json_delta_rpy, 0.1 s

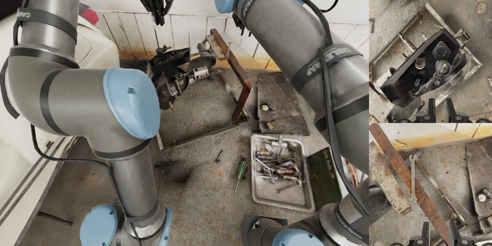R 723 -156 558, 33 -6 -94, -21 -98 -1, 26. L 677 181 625, 0 0 -100, 30 95 0, 14. Camera 73 1 943, 48 11 -87, 11 -99 -6

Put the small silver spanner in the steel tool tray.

{"right": {"position": {"x": 13.5, "y": 10.5, "z": -14.1}, "rotation": {"roll": 0.1, "pitch": 0.4, "yaw": -0.8}, "grip": 0.30}}
